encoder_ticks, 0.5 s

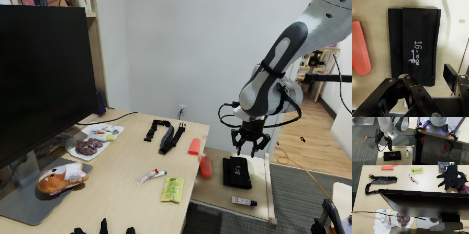R joints -45 34 5 -128 -4 162 -151, 407 -338 38, 0 0 -100, -91 -41 0, 46. Camera 266 379 526, 49 -74 -46, -82 -57 5
1539,2433,2102,592,2006,3893,335,46

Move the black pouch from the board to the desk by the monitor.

1544,2515,2099,638,1985,3929,345,88
